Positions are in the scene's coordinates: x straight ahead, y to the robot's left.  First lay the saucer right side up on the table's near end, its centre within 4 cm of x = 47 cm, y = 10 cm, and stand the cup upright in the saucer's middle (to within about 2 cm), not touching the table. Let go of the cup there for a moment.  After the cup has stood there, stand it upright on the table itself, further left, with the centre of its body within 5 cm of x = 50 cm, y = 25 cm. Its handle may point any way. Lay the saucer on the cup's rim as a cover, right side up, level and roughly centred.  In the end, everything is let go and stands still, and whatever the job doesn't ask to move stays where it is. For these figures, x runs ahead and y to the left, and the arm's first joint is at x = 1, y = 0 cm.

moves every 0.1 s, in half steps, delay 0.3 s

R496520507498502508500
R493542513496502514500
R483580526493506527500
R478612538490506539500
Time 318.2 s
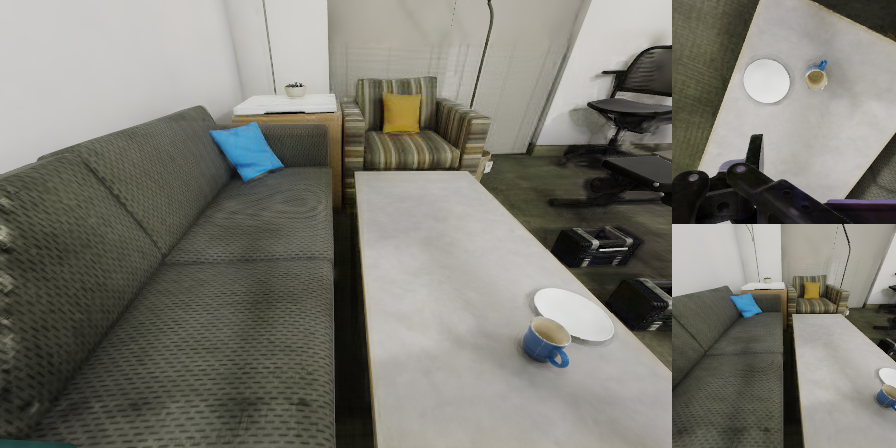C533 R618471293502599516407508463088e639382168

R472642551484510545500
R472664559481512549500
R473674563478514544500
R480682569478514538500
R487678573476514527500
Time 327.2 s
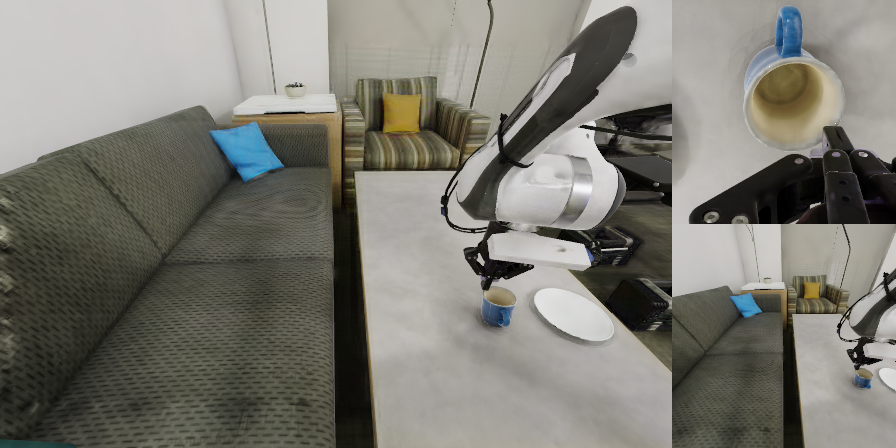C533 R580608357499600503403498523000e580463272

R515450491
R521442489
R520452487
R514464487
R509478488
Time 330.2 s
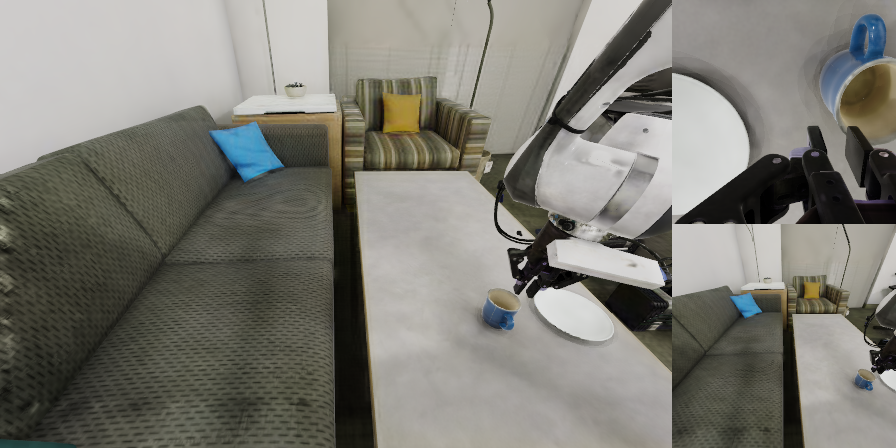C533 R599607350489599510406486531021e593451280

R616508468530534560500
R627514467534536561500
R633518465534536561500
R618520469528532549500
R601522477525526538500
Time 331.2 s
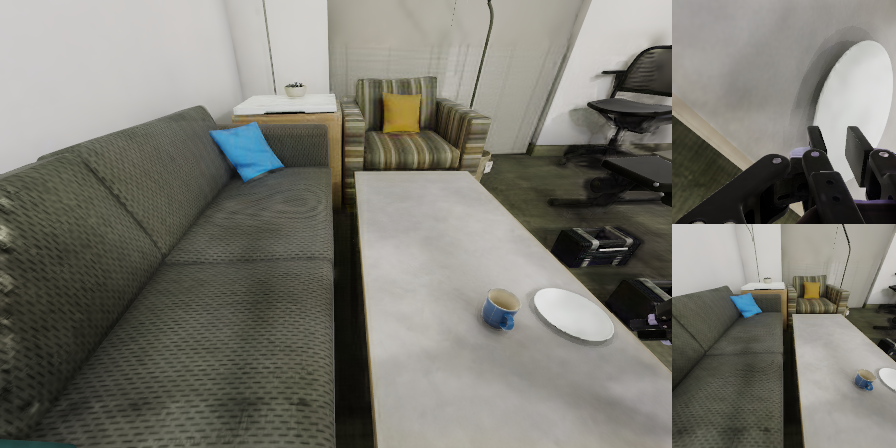C533 R644614333447571547447429546021e654454285

R508506517505502505500
R507506514505502505500
R507506514505502505500
R507508512503502505500
R509508513503502505500
R508508510
R506506508
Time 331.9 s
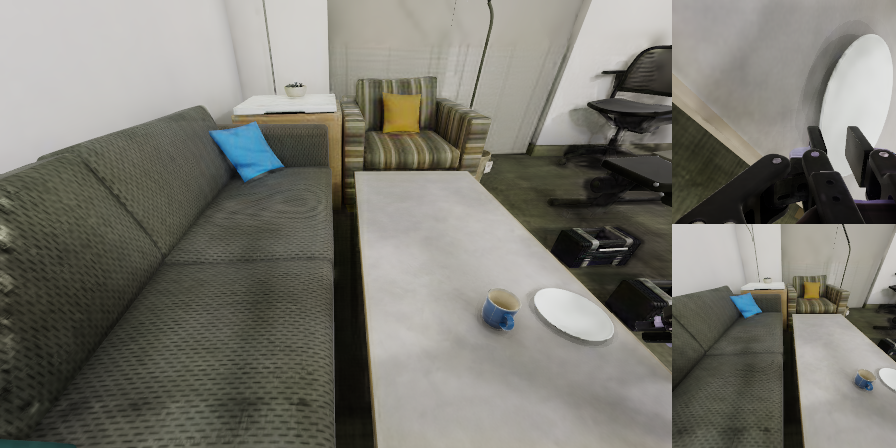C533 R646614333446568549449427545021e657456284

R503504505
hold
hold
hold
hold
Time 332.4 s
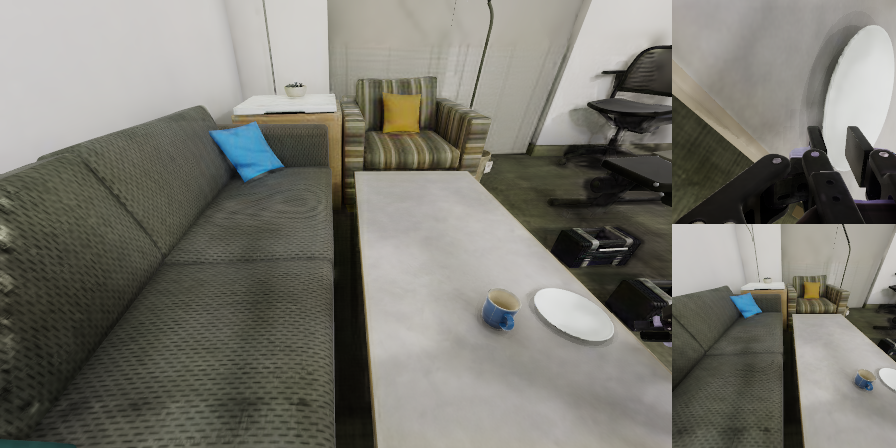C533 R647616334445567550450426545021e658458284

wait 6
R493508502
R491520504
R491522504
R490526508
R491528512
R492528514
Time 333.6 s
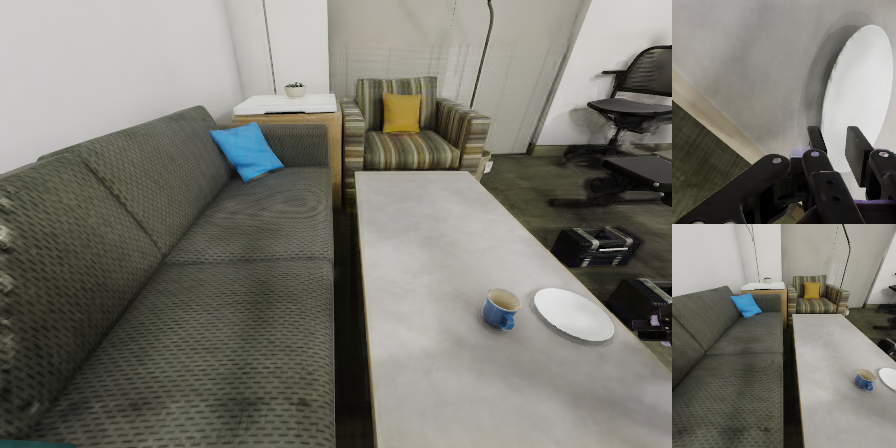C533 R646616335444566550451425545021e657459284

R492528514
R494526513
R494526515
R494524515
R497522512
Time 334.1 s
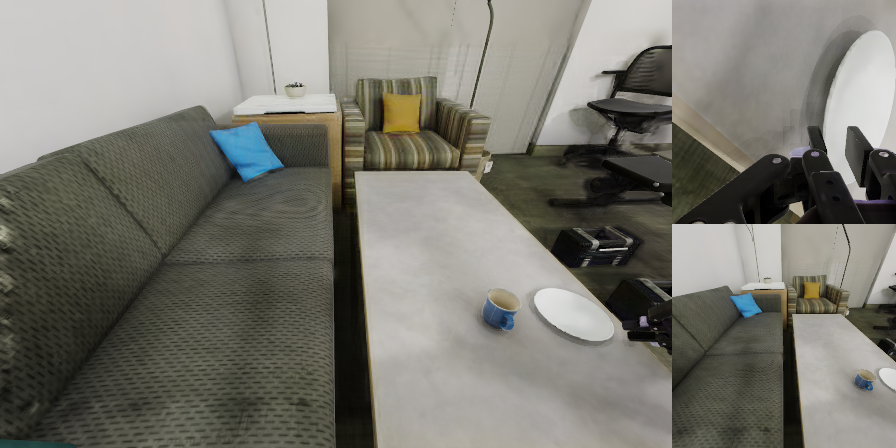C533 R644618336443566550451425544021e656462284

R502518509
R505516505499502496500
R507516504499502496500
R507516504499502496500
R507516504499502496500
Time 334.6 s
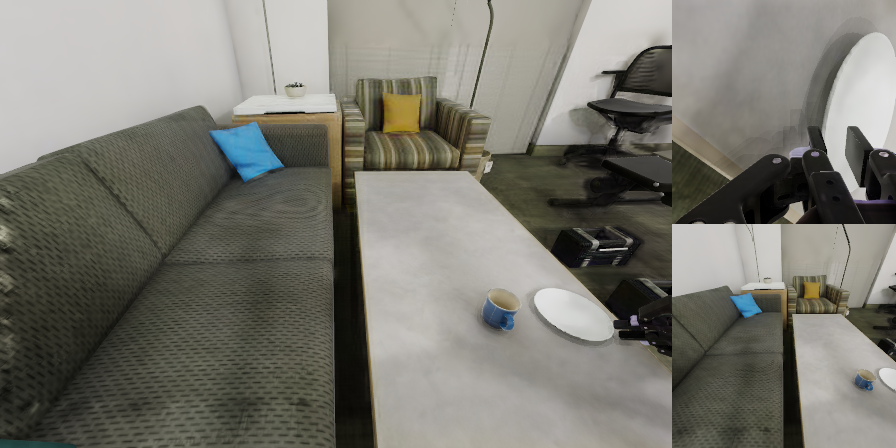C533 R642620338443565549451424544021e655464284

R505514503
R503510503
R501504502
hold
hold
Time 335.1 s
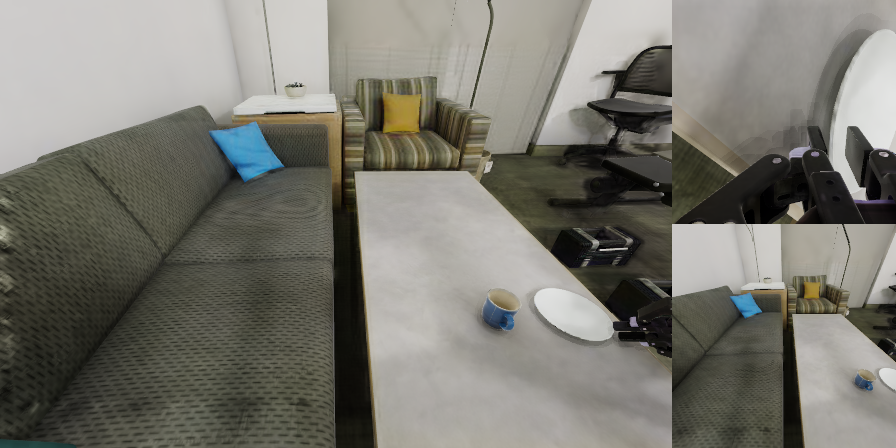C533 R642621338444566549450425544021e655465284

hold
hold
hold
R495498505
R492498508
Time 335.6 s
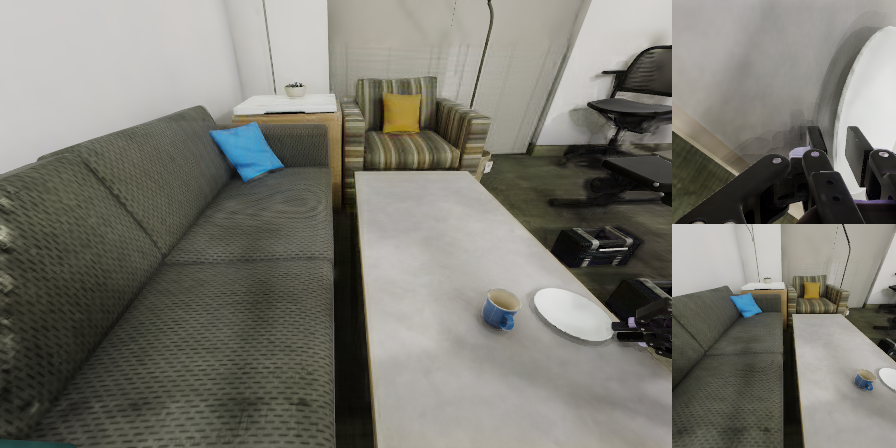C533 R642622338444567550451425545021e655465284

R489500510501500498500
R486500513
R486500513
R487500511
R489500510
R494500507
R499502504
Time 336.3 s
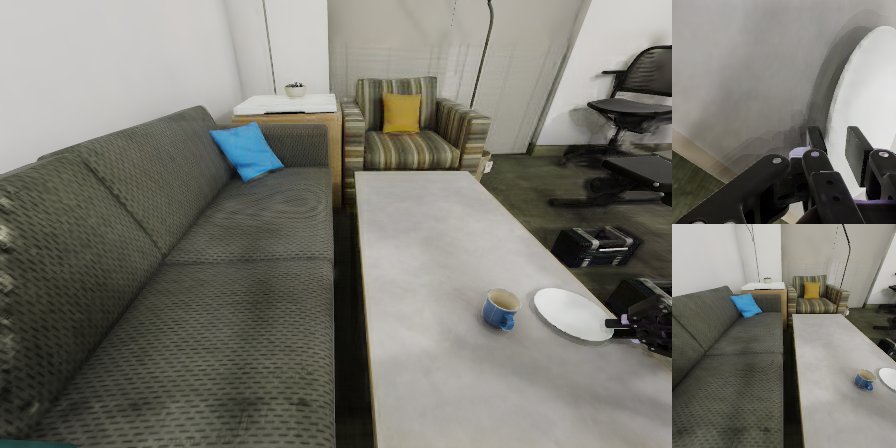C533 R640622340445567550450426545021e654465284

hold
hold
hold
R499502502500502500480
R500500500499502502480
R500500500499500502483
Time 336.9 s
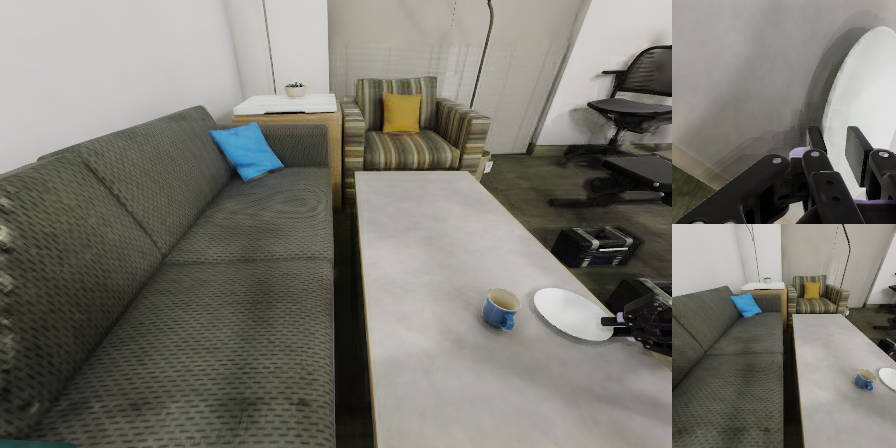C533 R639622341445567550450426544021e653465285

R499500502499500502492
R500500500500500500494
R498500499500500500494
R499500498500500500494
hold
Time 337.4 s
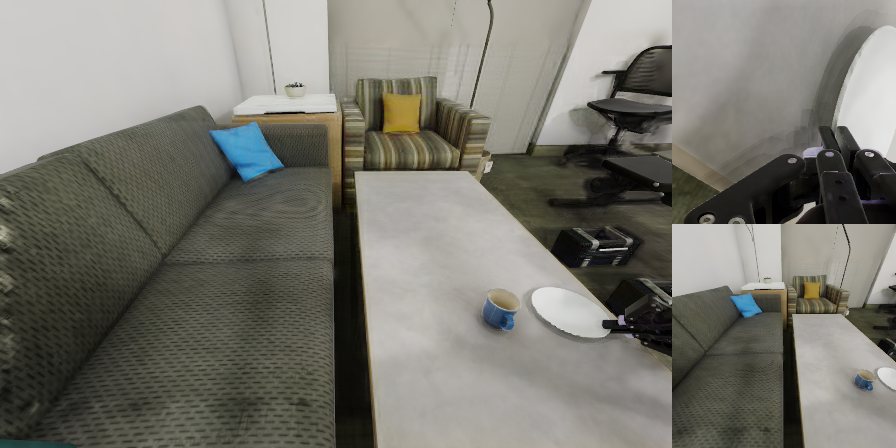C533 R639622341445567550450426545007e653465285

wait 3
R501486498
R501470498
R497442495500494500494
R496412493499490502494
R476396465499480502494
R455388434499472502495
R433410400499462504500
R414430378502456507500
R401448375502452507500
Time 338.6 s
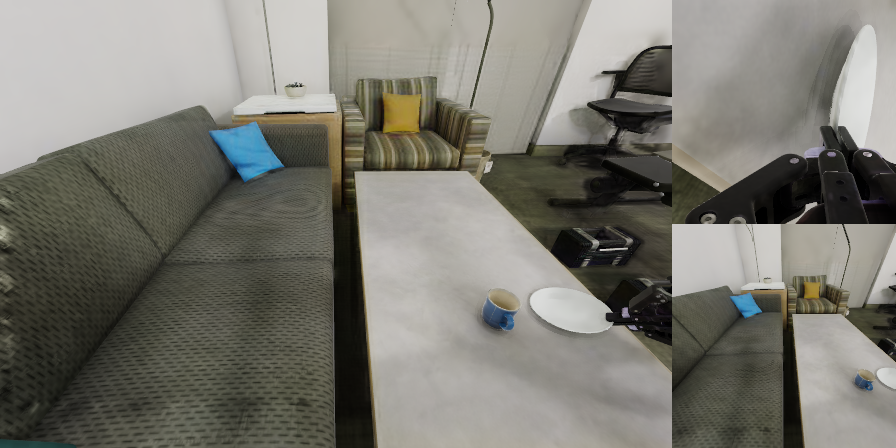C533 R639615341443567548448426543005e653460285

R396458377504450507497
R384462399504450507497
R373462417506450508497
R371476439507454506497
R372494452505456505497
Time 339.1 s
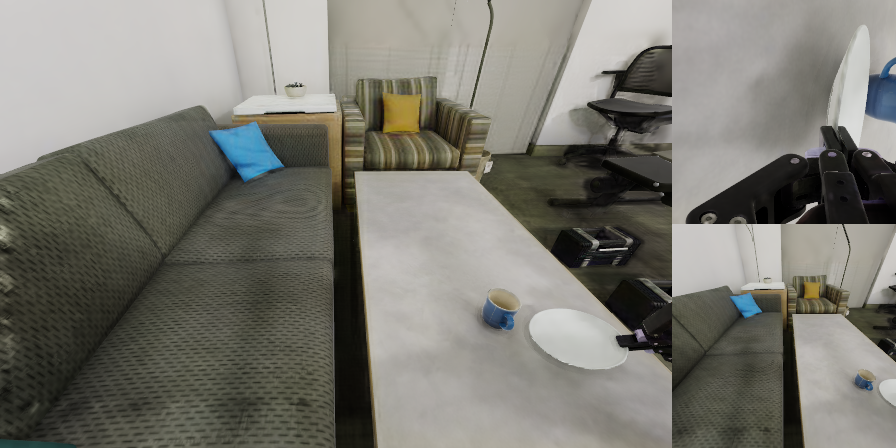C533 R624610322432566531441425530004e650451287

R410518464505466503497
R445542473504474501497
R481550485504484501497
R500548492504490501497
R507534498506492502497
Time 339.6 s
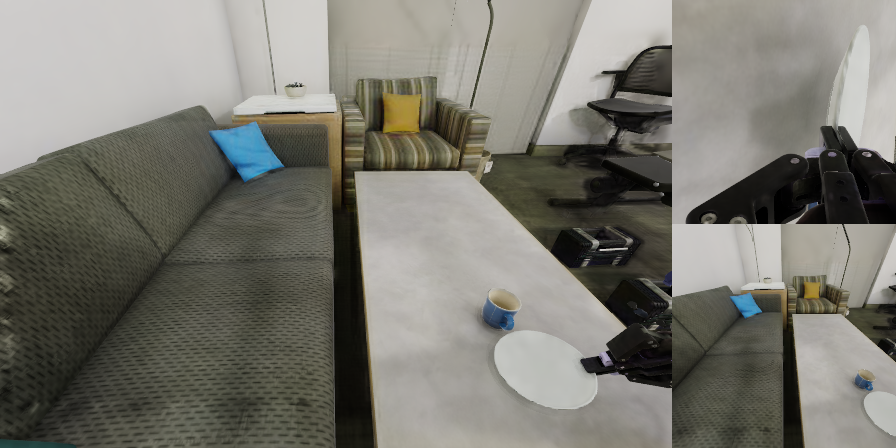C533 R601611313424564514438423514004e640452289

R506522500506494502497
R508510502504494501497
R506508500504494501497
R507506498
R507506498
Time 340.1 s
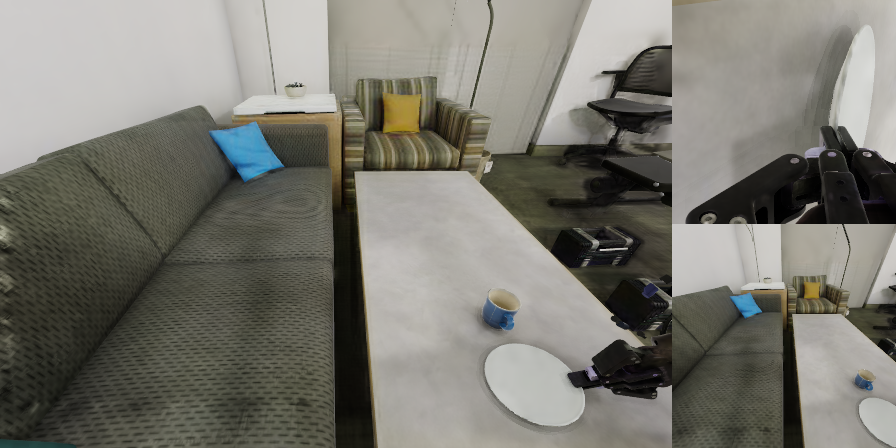C533 R599617311424564511437423512004e638459289

R507506498
R507506496
R507506496
R507506496
R505504495
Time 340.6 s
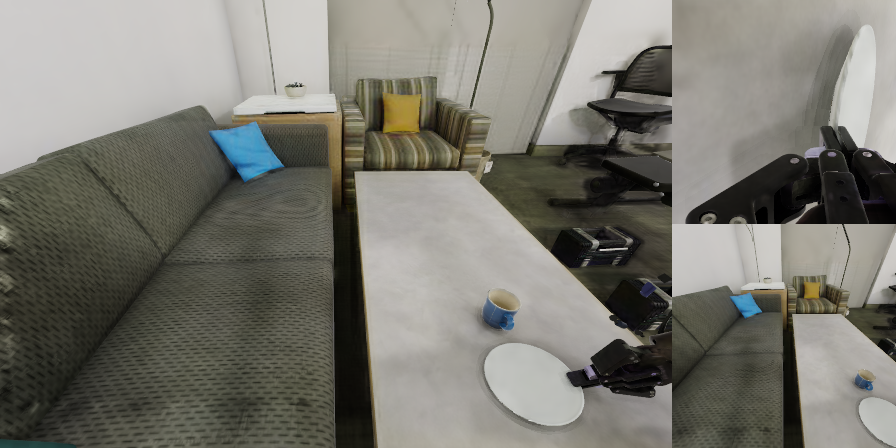C533 R599618312424564511437423510004e638460288

R505504495
R505502495
R505500495
R503500495
R503500497
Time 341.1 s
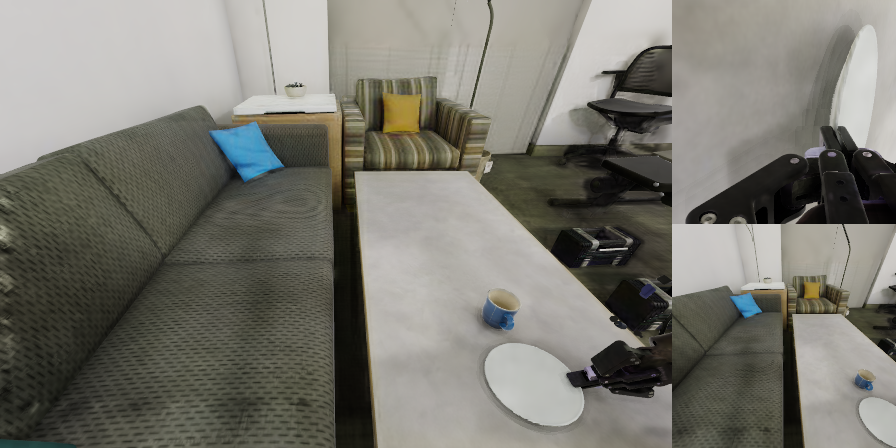C533 R599618312423563511438422509004e639461288

hold
hold
R499498498500500500514
R499498498500500500509
R499498498500500500508
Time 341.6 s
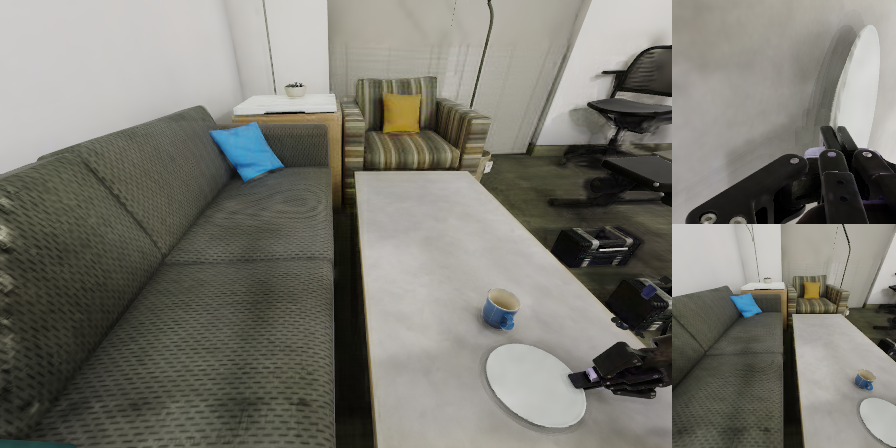C533 R600618311423563511438422509005e639461288

R493494502
R490490508
R489488510
R489490510
R492490508
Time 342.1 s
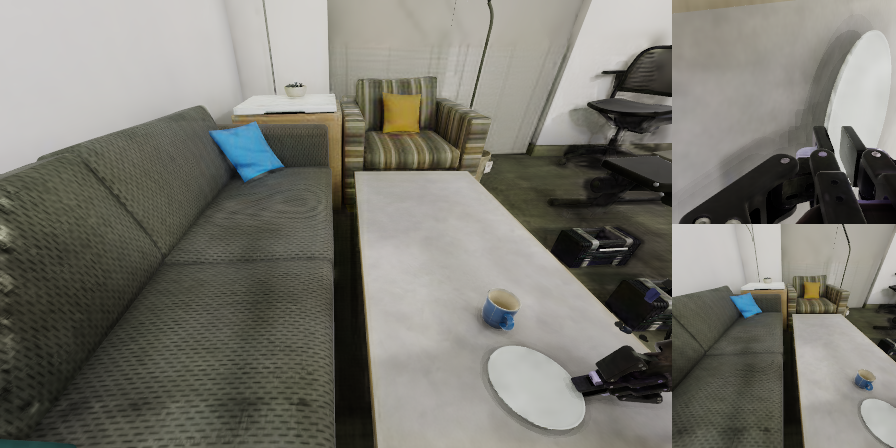C533 R601620310424564510437423509013e639461288

R494490507
R499492504
R504506501
R507518498
R507522498
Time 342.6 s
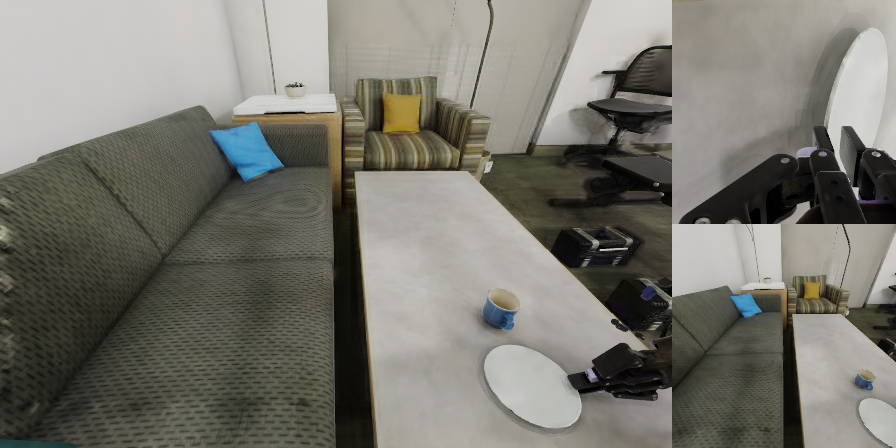C533 R600619311423563511437423508013e639461288

R509524496
R514518495
R518512494
R528494497
R534478497498502499500
R532442504497502487500
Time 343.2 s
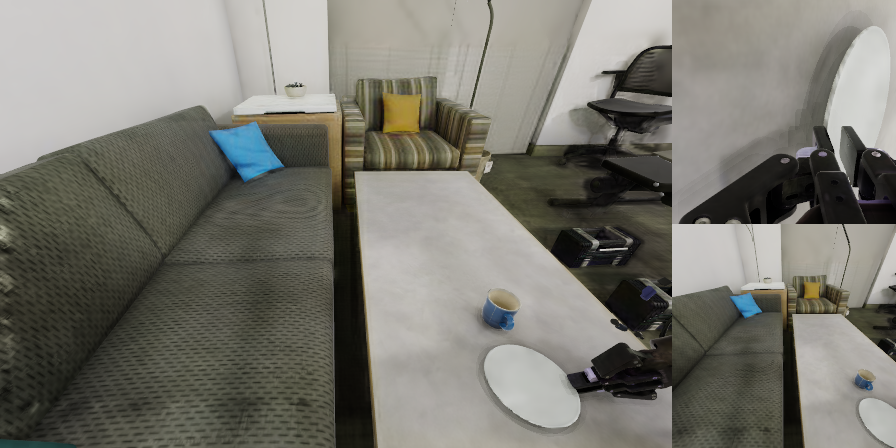C533 R600619311423563511437423508013e639461288

R528406512495502474500
R507384529489502454500
R484372543487502439500
R458394559486502428500
R441420567485502424500
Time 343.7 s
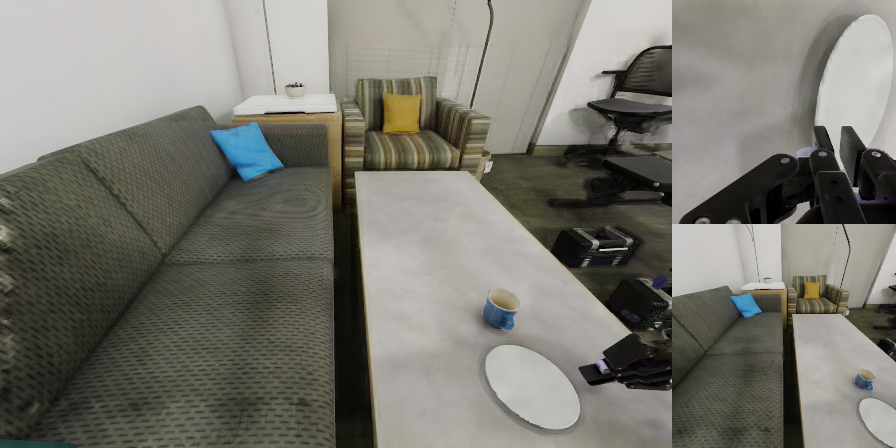C533 R605614314428569511432427508013e637454288

R443456568486504428500
R454488564487504432500
R470510573489506439500
R482522582492506442500
R487530590497506450500
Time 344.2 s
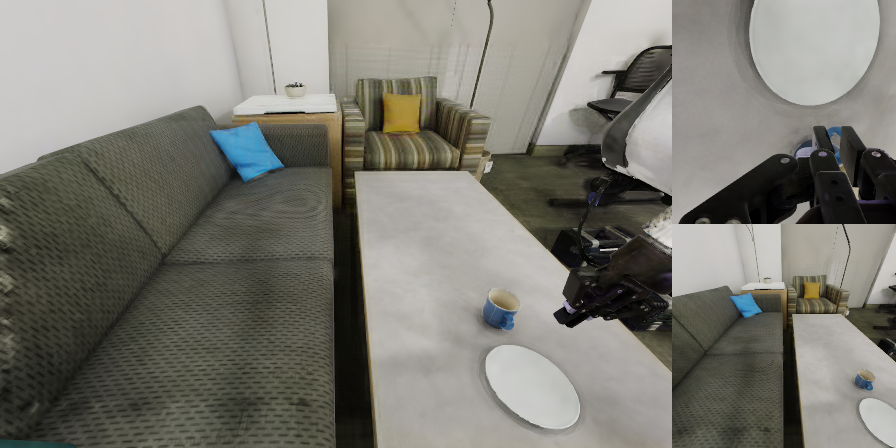C533 R595597328463593504408463511013e611434285

R482532590497506456500
R482534578498506468500
R488534569499504479500
R500532548499504489500
R510528532500504494500
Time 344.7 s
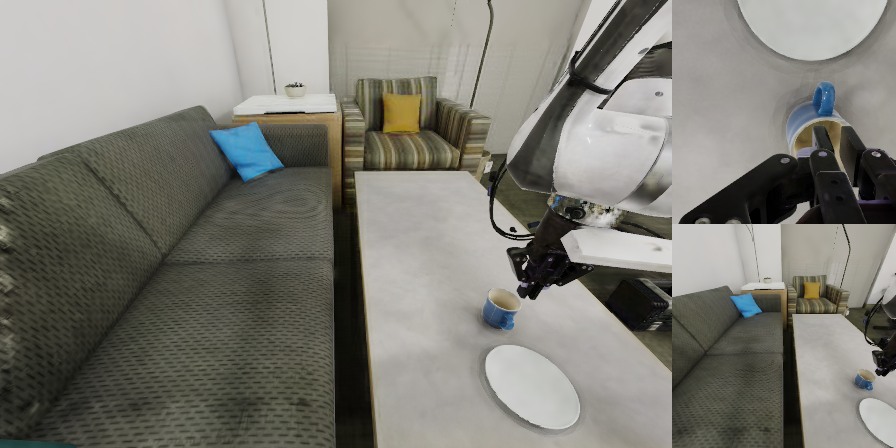C533 R587596341494600500401494512013e586439275

R514522518
R512518511
R508516508
R506514508
R507512506
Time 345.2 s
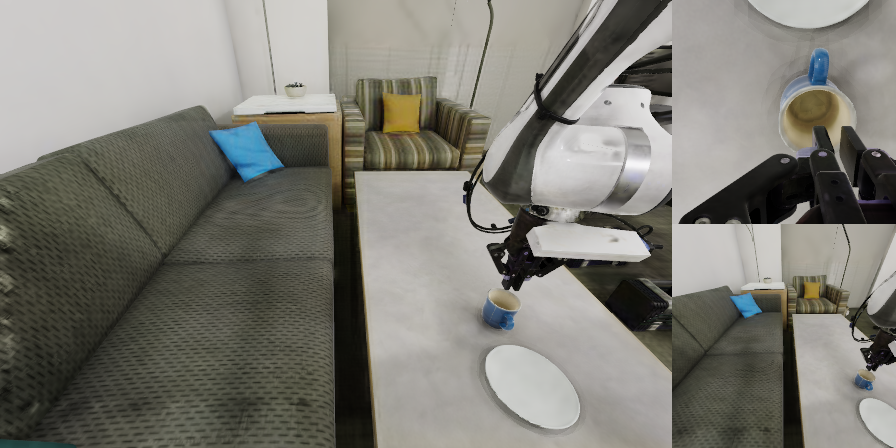C533 R586598347500600501401499513013e581446273

R505510505
R501506502
hold
hold
hold
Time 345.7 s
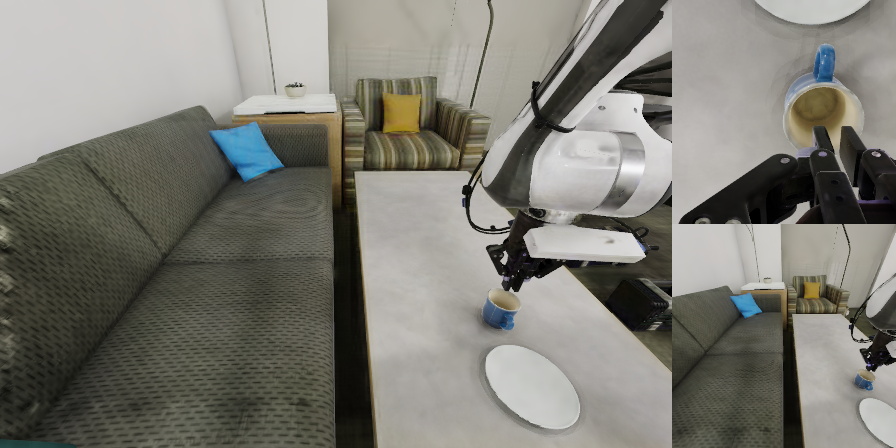C533 R587600348501600500401501514013e581448273

hold
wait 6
R501502498500500500540
R501506498500500500540
R501514498500500500540
R499522498500500500540
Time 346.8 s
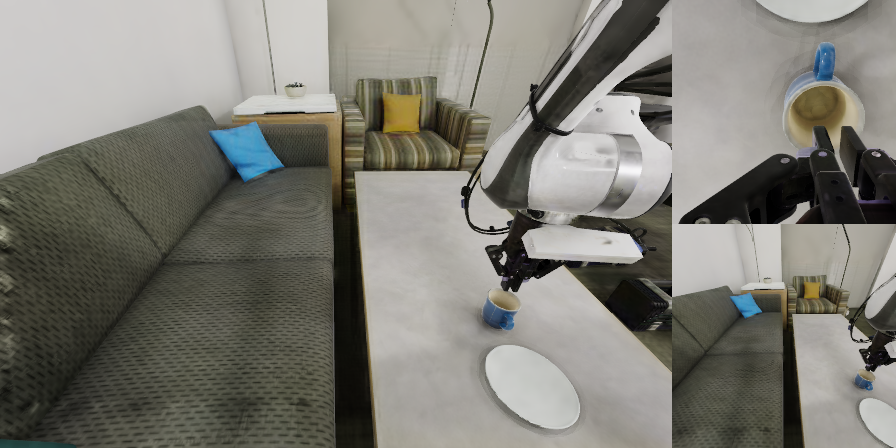C533 R587601349501600500401501514015e581449273

R498538499500500500540
R498552501499500502540
R497566503499500502538
R496574507499500502530
R497568510501500502521
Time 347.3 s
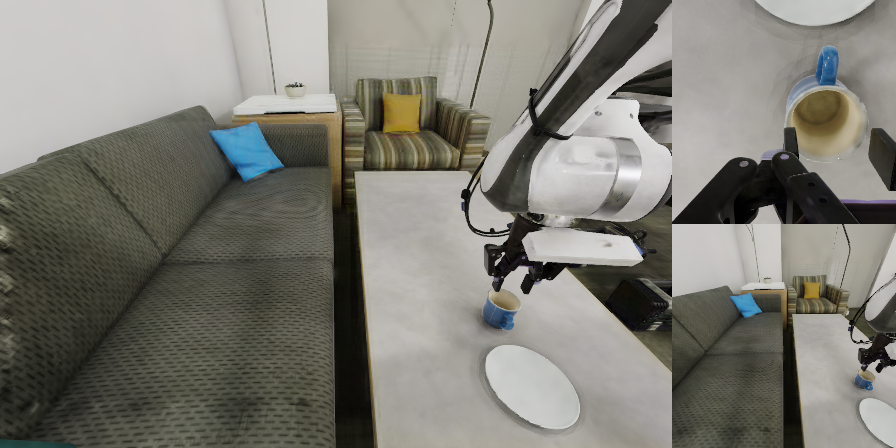C533 R587602348501600500401501514054e581450273

R495558511501500502513
R495544511
R493532513
R493522513
R493514511
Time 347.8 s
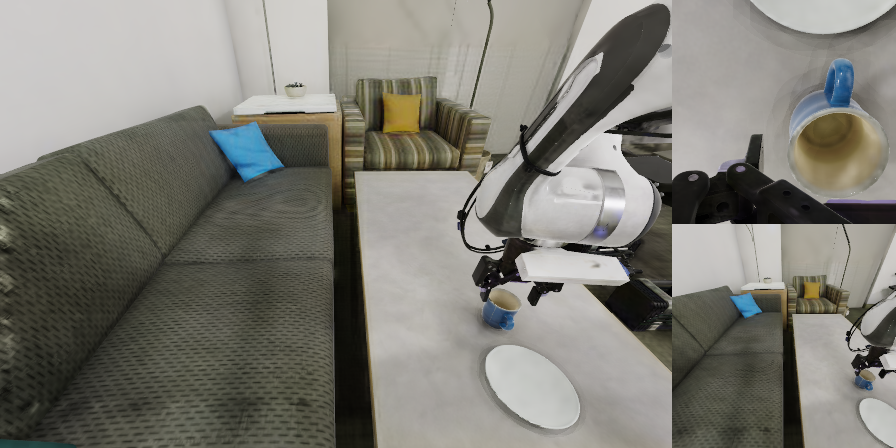C533 R587612347501600498401502514088e582458274

R494512509
R496510507
R497510505
R497510503
R499508504
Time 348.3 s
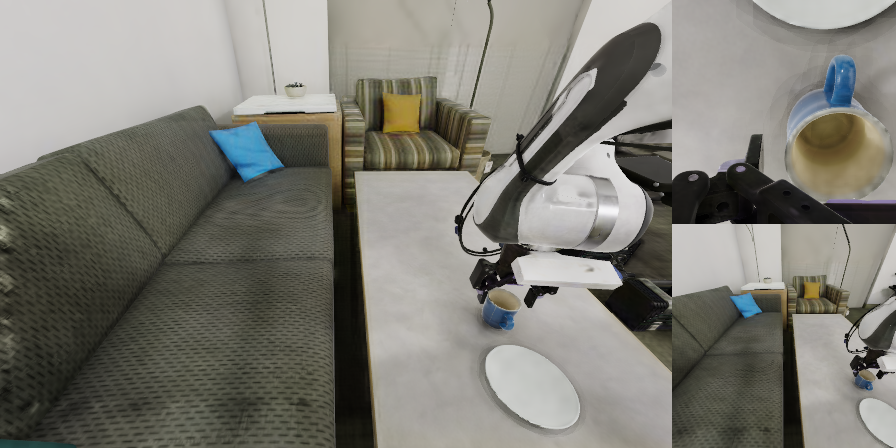C533 R587614348501600499401501513088e583461274

R499504504
hold
hold
hold
hold
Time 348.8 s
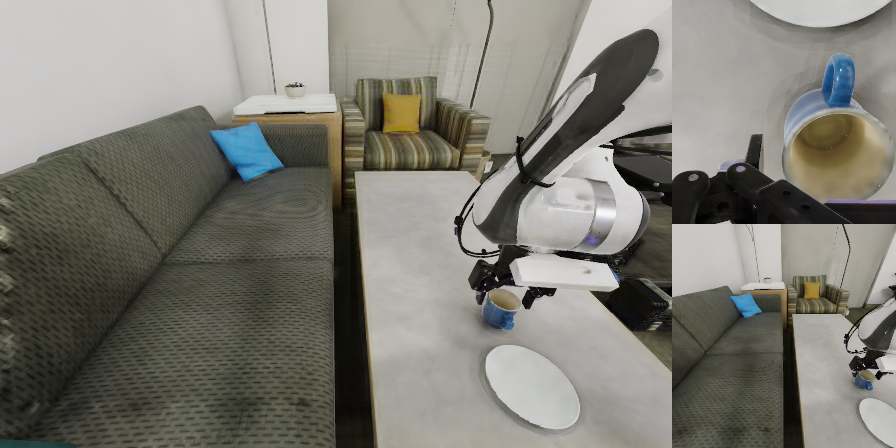C533 R586615348500600499401500514088e584462275

hold
hold
hold
hold
R501500496501500498460
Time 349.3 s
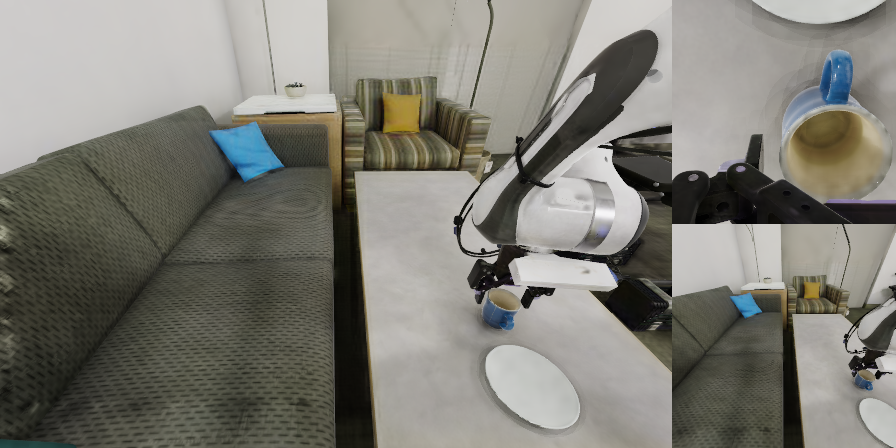C533 R586615349500600499401500514088e584462275

R501500496501500498460
R501500496501500498460
R501500496501500498460
R501498496500500500460
R501498496500500500460
R501498496500500500460
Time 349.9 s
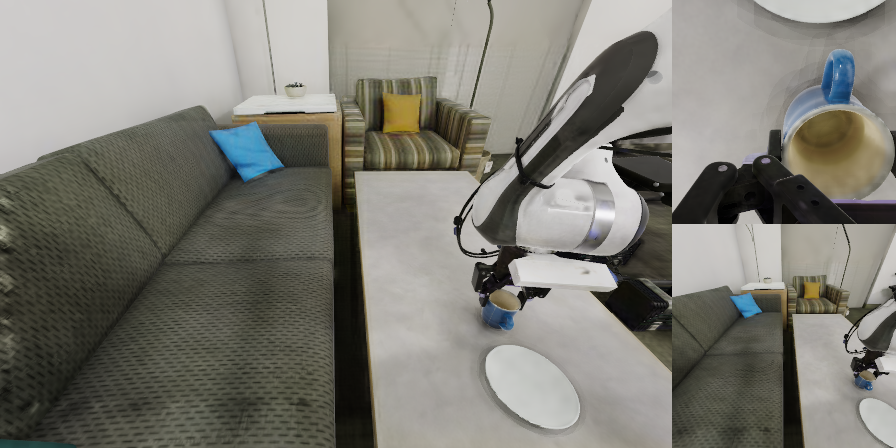C533 R586615349500600500401500514066e584462275

R501498496500500500460
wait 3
R501498496
R501486496
R501472496
R499450487
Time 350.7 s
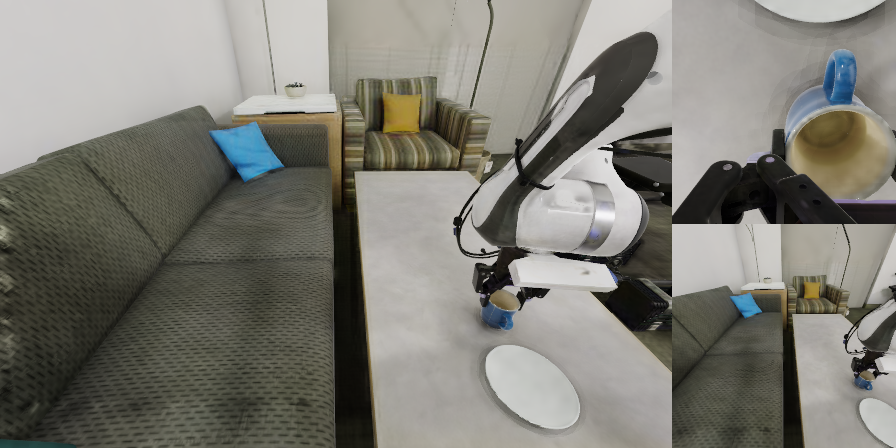C533 R586615349500600500401500514064e584462275

R493426480
R488424445499494502490
R484430413499492502490
R483448384499488504490
R487462370498488501490
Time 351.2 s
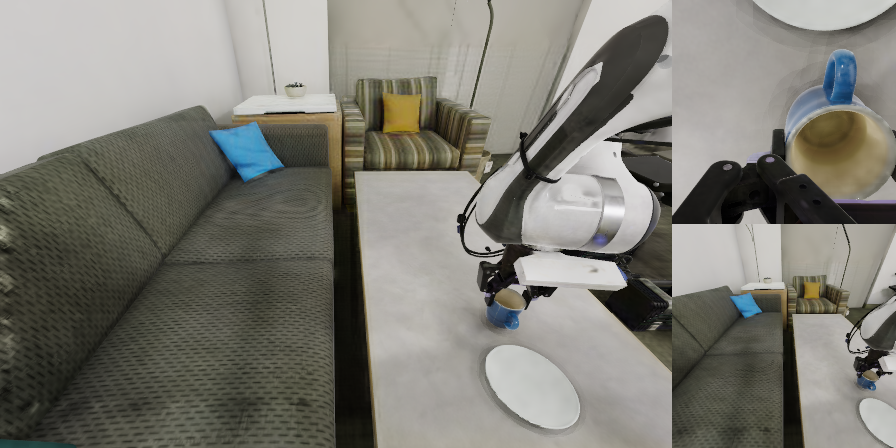C533 R587612347502600500401502515064e583458274

R490474367498488501490
R492480374499488502490
R494496403499490504490
R497508431499492504490
R501516471498496506490
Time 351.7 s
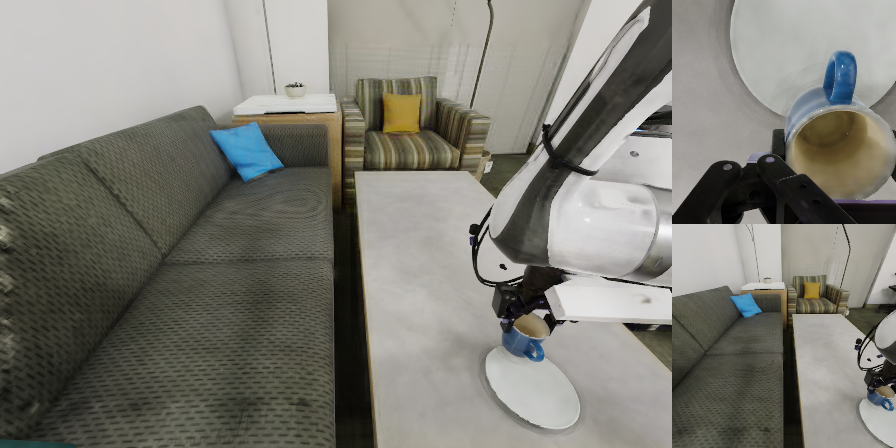C533 R584607326502600500400502509064e580446272

R505520497
R505520512
R504520518
R499518520
R496518524
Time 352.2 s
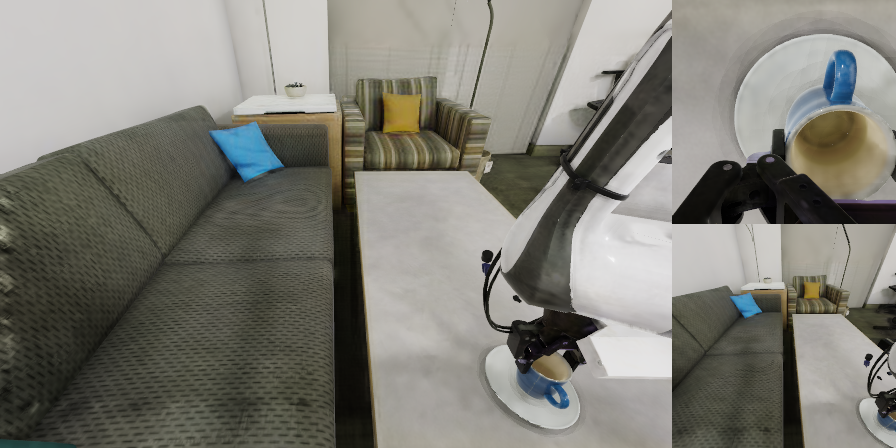C533 R583610312502600499400502506064e581444273

R493514525
R493512525
R495510526
R495510526
R496510524
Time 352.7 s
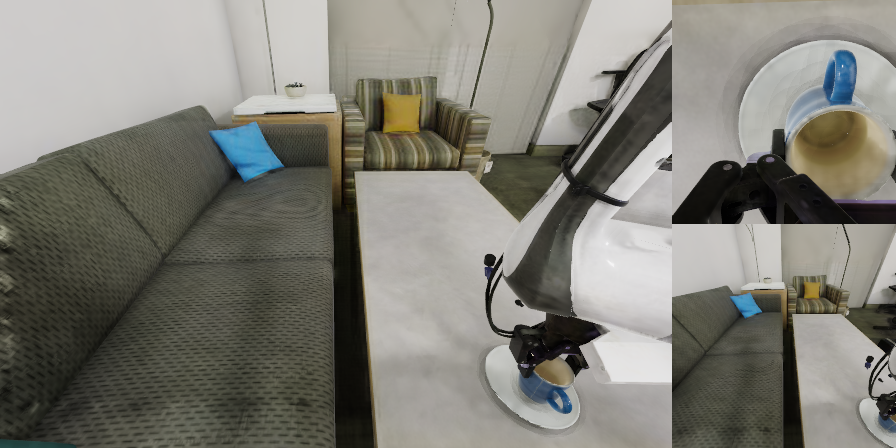C533 R584612311502600498400502506064e582446274

R497510520
R498508514
R500504508
hold
hold
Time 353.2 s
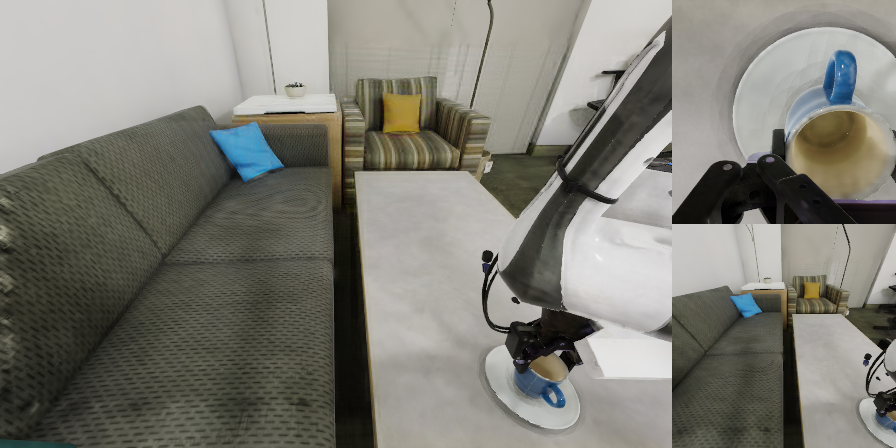C533 R584612314501600499400501506064e583447275

R497498497
R499498498
hold
hold
hold
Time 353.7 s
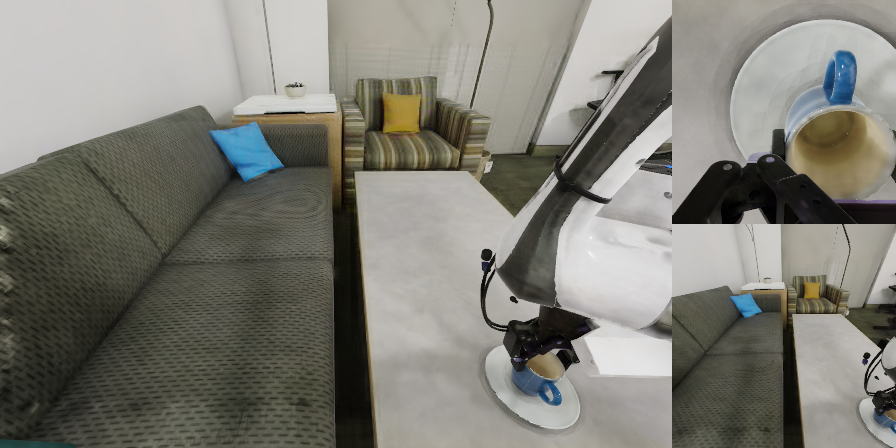C533 R583613314500600500400500506064e584448275

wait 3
R502498499501500498525
R502498499501500498525
R501498498501500498525
R501498496501500498518
R501498496501500498510
R503498497
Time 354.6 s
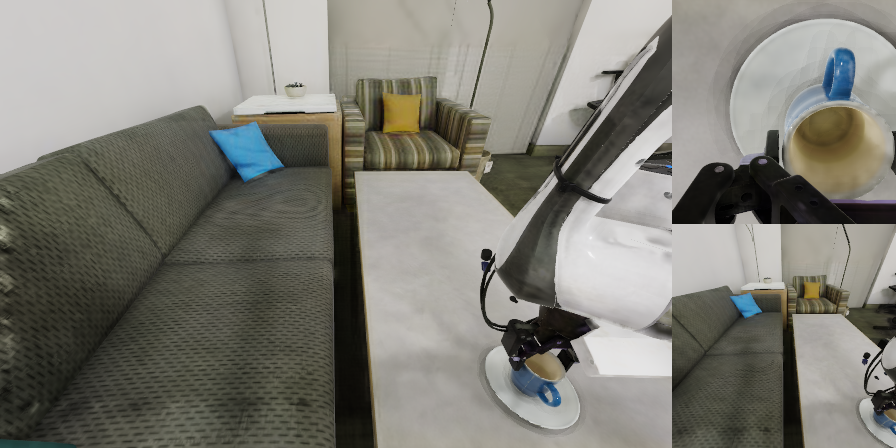C533 R583613315500600500400500506074e584448275

R503498497
R505500497
R503500497
hold
hold
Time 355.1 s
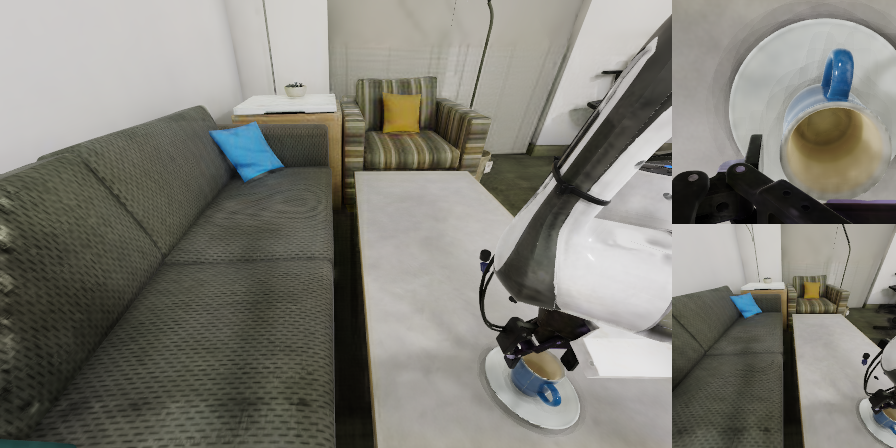C533 R583613315501600500400501505089e583448275

hold
hold
hold
hold
hold
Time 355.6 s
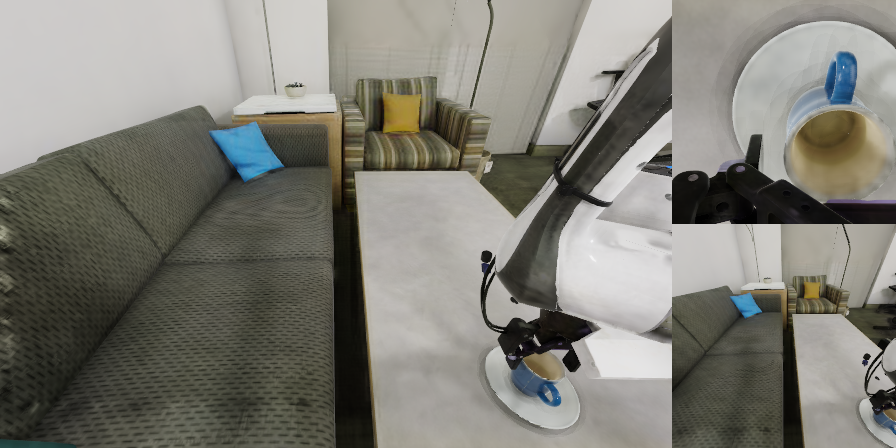C533 R584613314501600500400501505089e583448275

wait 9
R500498500499500502460
R500498500499500502460
R500498500499500502460
R500498500499500502460
R500498500499500502460
R500500500499500502460
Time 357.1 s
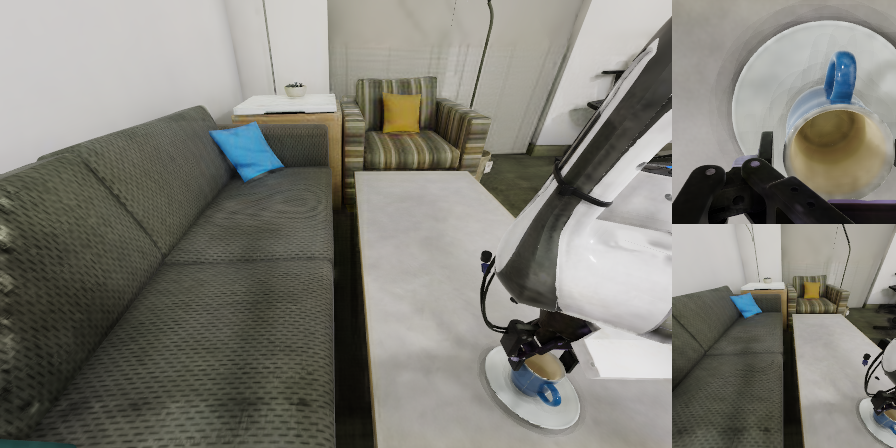C533 R584613314501600500400501506072e583448275

R500500500498500501460
R500500500498498499460
hold
hold
hold
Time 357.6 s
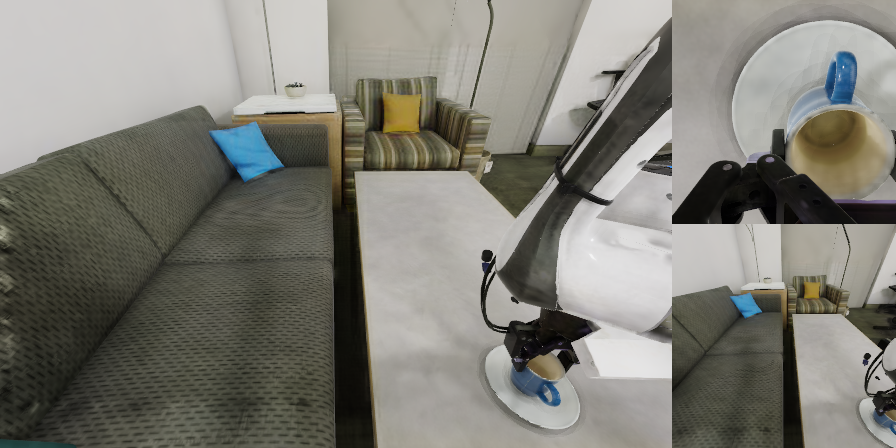C533 R584613314501600500400501506064e584447275

hold
R498486499
R498472499
R479456503
R462442504500500500490
R428450508500498500490
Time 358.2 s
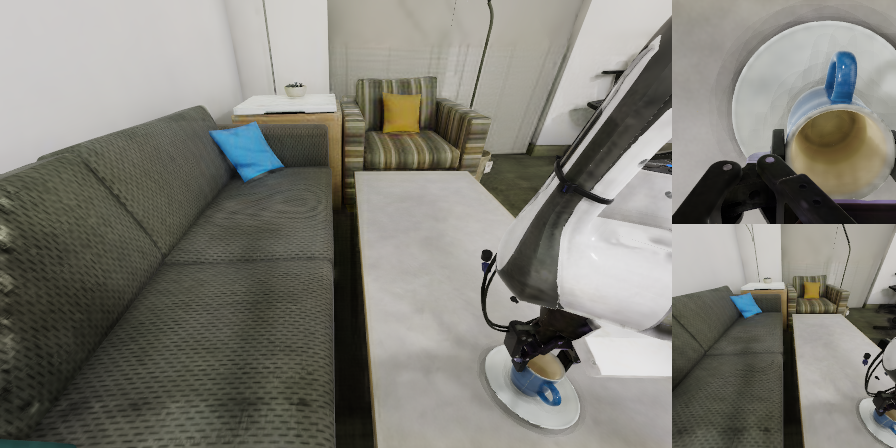C533 R584612314500600500400501505064e583447274

R400462509500496500490
R385478511501494498490
R379492514503494497490
R377508521503494497490
R377522528504496499490
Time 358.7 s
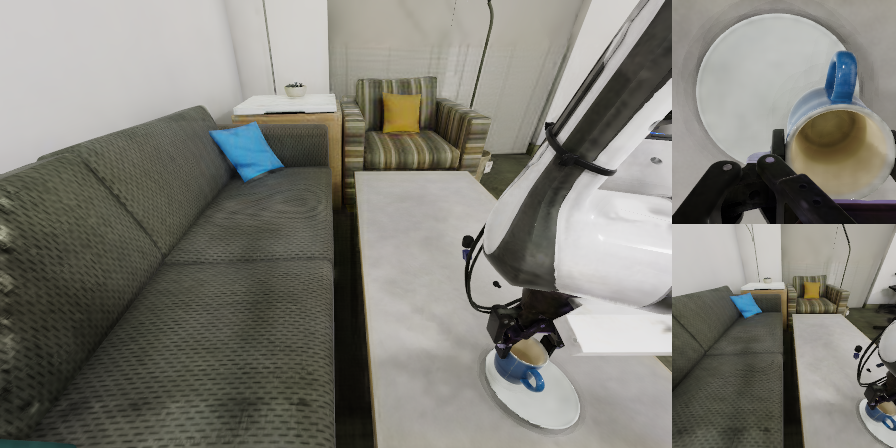C533 R573605316499600499400499502064e577441269

R405546531
R432566530504498499490
R464574528
R483572526
R490562524
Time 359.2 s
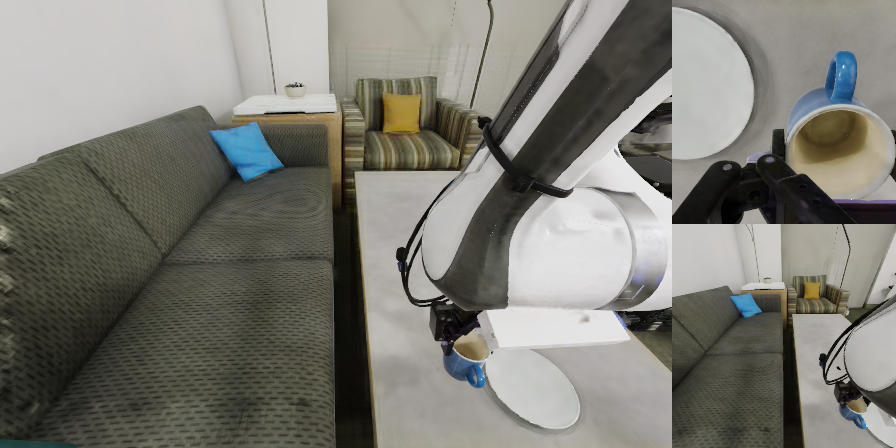C533 R551603316500600498400500496064e566443259

R488550522
R487538519
R487528517
R488522515
R490520516
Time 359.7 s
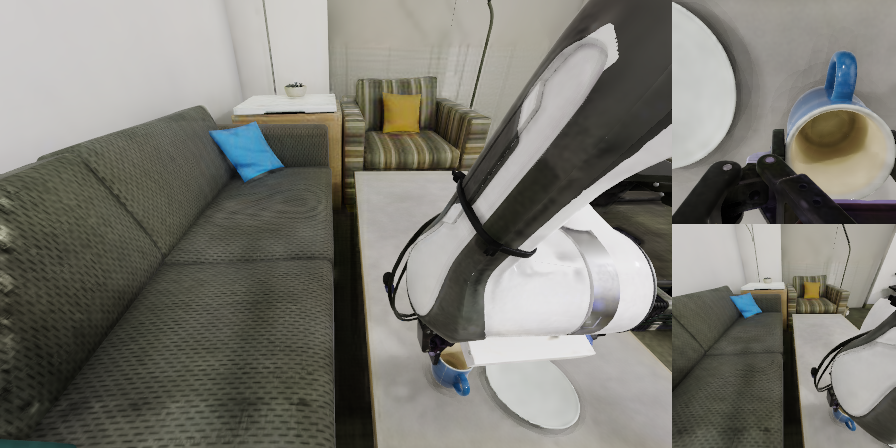C533 R549611317501600499400501495064e565452258

R490518514
R490518514
R493518511
R496514509
R498508506
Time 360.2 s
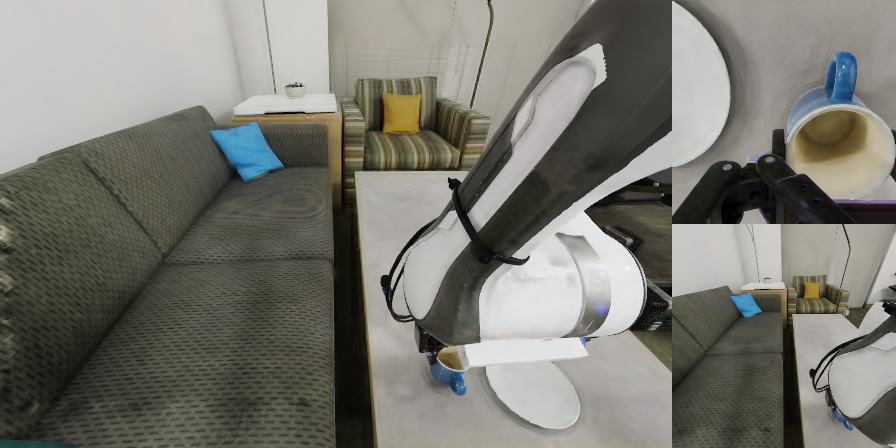C533 R548612318501600499400501496064e565453258

R499502504
hold
hold
hold
hold
